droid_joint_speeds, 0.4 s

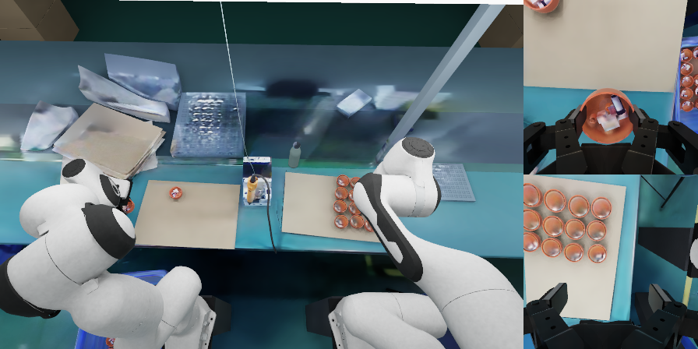R joints -1 -40 -1 -154 0 113 44, 325 -306 304, -2 2 -100, -100 0 2, 85. L joints 55 5 -18 -143 -1 148 84, 384 585 126, 3 -1 -100, -100 1 -3, 47. Camera -13 33 1141, 47 1 -88, 1 -100 0

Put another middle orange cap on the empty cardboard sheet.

[0.00, 0.00, 0.00, 0.00, 0.00, 0.00, 0.00, 0.00, -0.15, 0.18, -0.06, 0.17, 0.12, -0.01, -0.18, 0.92]
